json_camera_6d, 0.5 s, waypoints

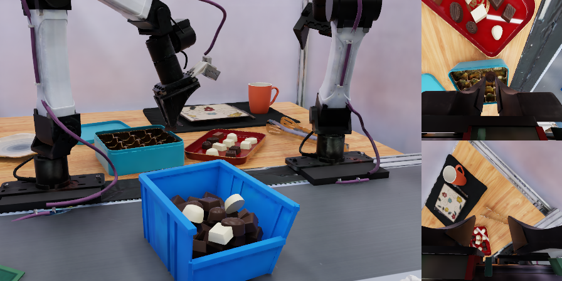R 303 -262 1218, 21 53 82, 83 35 -44, 84. L -92 -50 1054, 33 88 35, 36 22 -90, 24. Camera 354, 0 -96 -29
{"right": {"position": [0.303, -0.262, 1.218], "rotation": [0.517, -0.776, 0.362, 0.829, 0.348, -0.438], "gripper": 0.084}, "left": {"position": [-0.092, -0.050, 1.054], "rotation": [0.873, -0.423, 0.244, 0.362, 0.224, -0.905], "gripper": 0.024}}

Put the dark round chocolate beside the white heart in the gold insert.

{"right": {"position": [0.303, -0.263, 1.218], "rotation": [0.522, -0.773, 0.360, 0.825, 0.350, -0.444], "gripper": 0.084}, "left": {"position": [-0.108, -0.046, 1.061], "rotation": [0.845, -0.454, 0.283, 0.426, 0.251, -0.869], "gripper": 0.018}}
